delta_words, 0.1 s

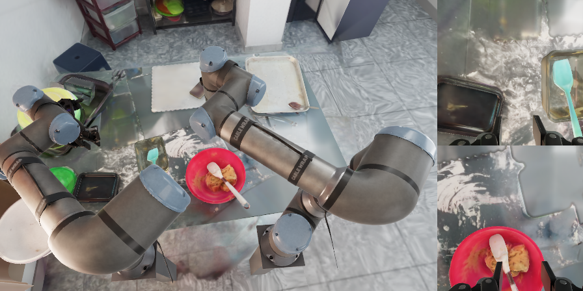R -3 788 568, 5 100 5, 98 -6 17, 44. L -479 845 504, 14 98 11, 95 -16 26, 36. Camera 1096, -1 86 51, 100 1 0

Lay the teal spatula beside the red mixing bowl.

R left 106 down 46 away 1 tipnear 10 ccw 2 tipright 3 open 1 L left 10 down 28 near 2 tipnear 3 ccw 1 tipright 2 open 1
